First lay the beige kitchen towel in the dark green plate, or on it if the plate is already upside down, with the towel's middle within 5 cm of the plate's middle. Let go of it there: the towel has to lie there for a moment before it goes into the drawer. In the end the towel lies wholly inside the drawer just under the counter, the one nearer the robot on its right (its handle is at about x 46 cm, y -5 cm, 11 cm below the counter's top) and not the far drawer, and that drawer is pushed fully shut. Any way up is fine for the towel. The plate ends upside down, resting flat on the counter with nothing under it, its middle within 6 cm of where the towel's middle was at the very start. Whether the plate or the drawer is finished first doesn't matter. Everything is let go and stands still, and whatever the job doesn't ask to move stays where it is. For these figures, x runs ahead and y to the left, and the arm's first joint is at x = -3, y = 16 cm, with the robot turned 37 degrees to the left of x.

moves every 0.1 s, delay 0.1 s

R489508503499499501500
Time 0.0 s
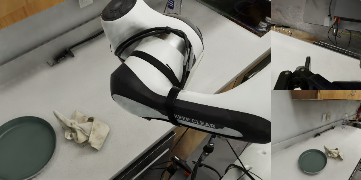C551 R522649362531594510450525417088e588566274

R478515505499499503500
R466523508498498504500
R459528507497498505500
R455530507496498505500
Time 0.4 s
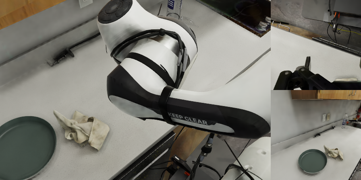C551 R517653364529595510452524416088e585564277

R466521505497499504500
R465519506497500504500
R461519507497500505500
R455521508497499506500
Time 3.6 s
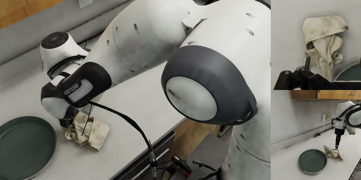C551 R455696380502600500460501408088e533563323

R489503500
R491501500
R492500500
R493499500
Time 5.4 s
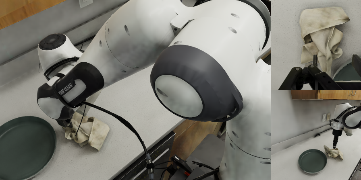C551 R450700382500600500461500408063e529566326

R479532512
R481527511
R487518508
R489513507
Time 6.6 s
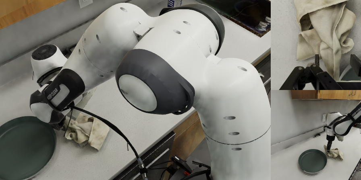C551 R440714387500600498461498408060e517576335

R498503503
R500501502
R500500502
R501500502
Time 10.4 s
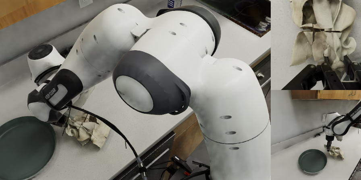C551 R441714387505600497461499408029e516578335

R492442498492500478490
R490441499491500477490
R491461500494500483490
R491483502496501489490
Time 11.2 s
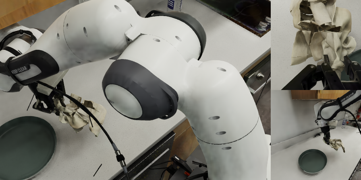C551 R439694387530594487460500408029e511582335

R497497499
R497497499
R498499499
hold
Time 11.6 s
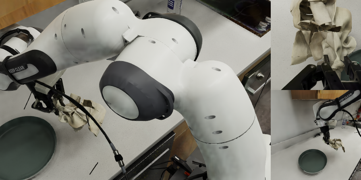C551 R438694387532594486460500408029e510583336

hold
hold
hold
hold
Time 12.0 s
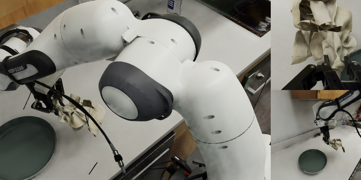C551 R438694387532594486460500408029e510584336

hold
hold
hold
hold
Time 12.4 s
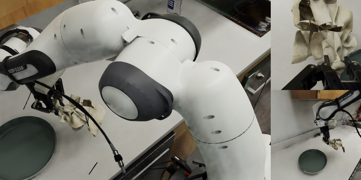C551 R438694387532594486460500408029e510584336

hold
hold
hold
R501500499500500500474
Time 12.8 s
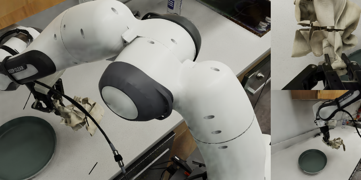C551 R438694387532594486460500408026e510584336

R501500499500500500479
R501500499500500500479
R501500499500500500479
hold
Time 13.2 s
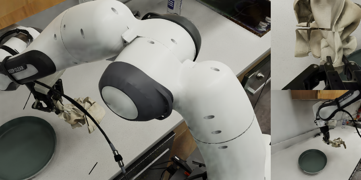C551 R438694387532594486460500408021e510584336

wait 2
R497500498500504501490
R493499497501509501490
R488499495502517502490
R483499495503522502490
R478499495503525502490
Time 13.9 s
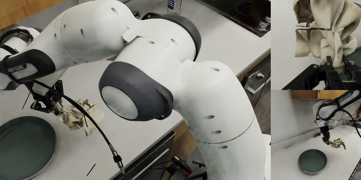C551 R438694385531594484455500411021e510584336

R474499496504527502490
R472501497504528503490
R471503497504528503490
R471505498504528502490
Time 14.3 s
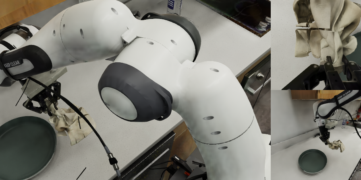C551 R433693383526594479434501425021e510584336

R471505498504528502490
R470505499504528502490
R470505499505528502490
R471504498505528502490
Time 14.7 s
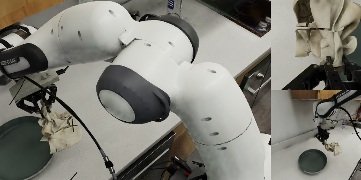C551 R427693381518595476415502448021e509584335

R471504498504528502490
R472504497504528503490
R472505498504528503490
R473505498504528502490
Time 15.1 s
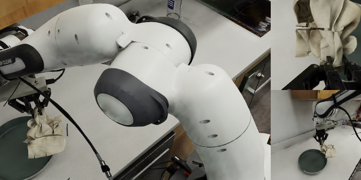C551 R420693380510596476404503472021e508584334

R475504497504528502490
R475504496504528502490
R476504496504528502490
R477505496503527502490
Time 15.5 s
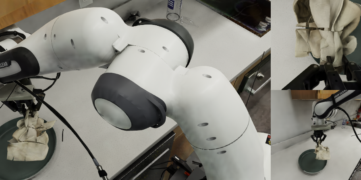C551 R414694379502597477400502499021e507585333

R478506496503526502490
R480508497503525502490
R481511497503524502490
R484516498503522502490
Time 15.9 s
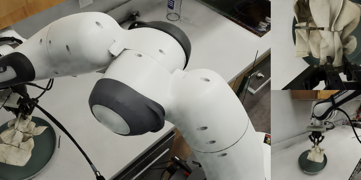C551 R408694377496598480403501523021e505585331

R485521499502520502490
R489528502502516502490
R491532504501512502490
R494530504501509501490
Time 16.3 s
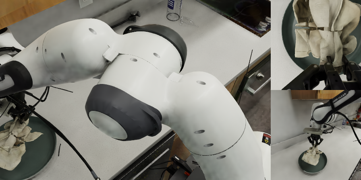C551 R405698377492598483407499538021e504586329

R495527504501506501490
R495522504501504501490
R495519503501503501490
R495516503501503501490
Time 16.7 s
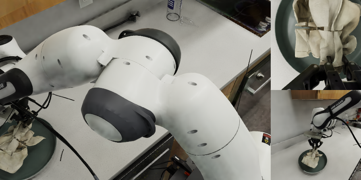C551 R405706378492598484409499542021e502589330

R495515503500503502490
R495514503500503502490
R495514503
R495514503
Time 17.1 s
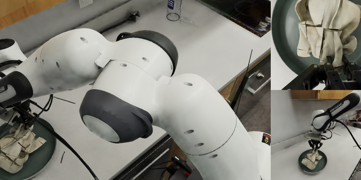C551 R405710378491598485410499543021e501590331

R495511502
R495509502
R495506502
R495505502
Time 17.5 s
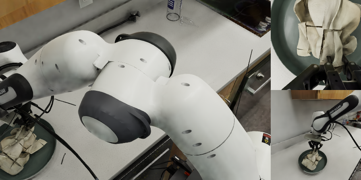C551 R406712378491598485410499544021e500591331

R495504502
R495504502
R496504501
R497503501
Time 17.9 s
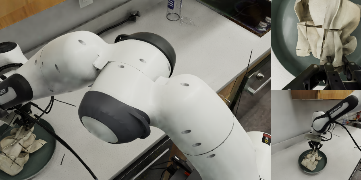C551 R405712379490598485410498545021e500592331

R498502500
R498501500
hold
hold
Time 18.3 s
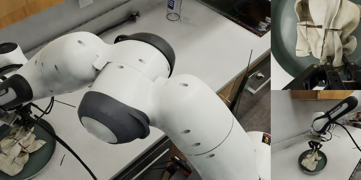C551 R405713379490598485411497545021e500592331

hold
hold
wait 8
R501499500500500499529
R501499500500500499529
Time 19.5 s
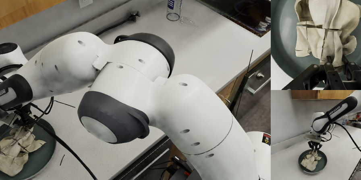C551 R404713379489598485411497545021e500592332

R501499500500500499529
R501500500500500499520
R502500500500500499512
hold
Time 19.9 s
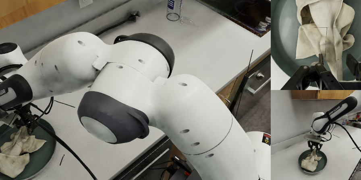C551 R404713379489598485411497545047e499592332

hold
hold
hold
hold
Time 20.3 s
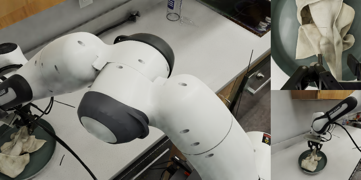C551 R404713379489598485411497545050e499592332

hold
hold
hold
R502485503
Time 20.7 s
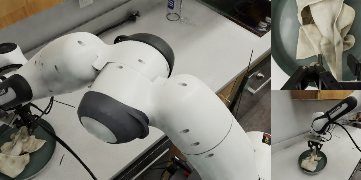C551 R404713379490598485411498545050e499592332

R503471505
R512456509
R521446511
R534457512501502501500
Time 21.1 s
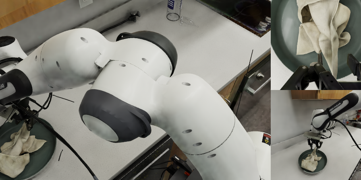C551 R405707381490598485411498545050e501590331

R546472511
R555488509501503501500
R559497508
R557500508502501502500
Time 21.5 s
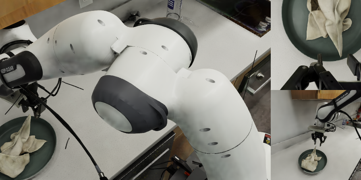C551 R413698385490598485412498548050e507583331

R556499508502501503500
R543498504502501504500
R542497503502501505500
R543497504502501505500
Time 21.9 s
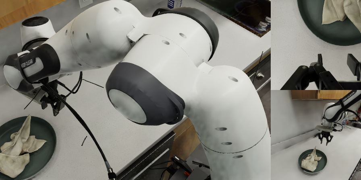C551 R429699390490599486414499551050e515576330

R547497506502501505500
R538497504501501505500
R539496504501502505500
R540496505502502506500
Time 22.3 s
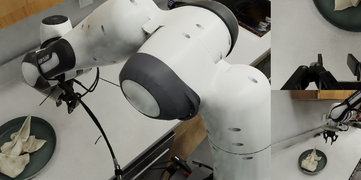C551 R441699393490599487415498553050e521572330

R545497506502502506500
R537497504502501506500
R538497504502502506500
R539497505502502506500
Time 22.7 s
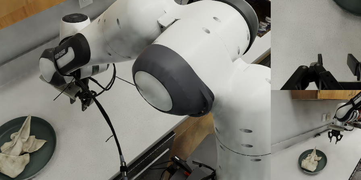C551 R453699396488598487417497555050e526569329

R544497506502502505500
R536497504502501505500
R537496505502502505500
R539497506503502506500
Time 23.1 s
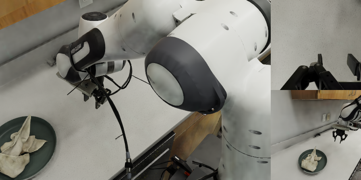C551 R464699399487598488418496558050e531566329

R543497508503502506500
R536497505503502505500
R537497505503502505500
R538497506503502505500
